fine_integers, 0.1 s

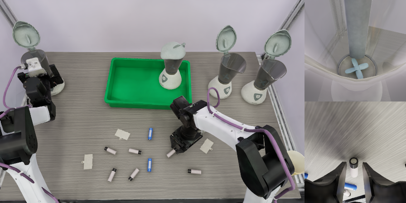R 266 -99 20, -5 3 -100, -79 -62 2, 27. L 581 470 94, 94 33 -8, 33 -94 0, 89. Camera -3 7 850, 50 -1 -86, -1 -100 1
26649,-9887,1999,-28136,13743,965,2736,58063,46958,9403,-21212,-3578,-19643,8930

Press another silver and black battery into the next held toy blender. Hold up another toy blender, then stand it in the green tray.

26648,-9888,1999,-28136,13743,965,2436,58062,46961,9403,-21210,-3574,-19640,8540
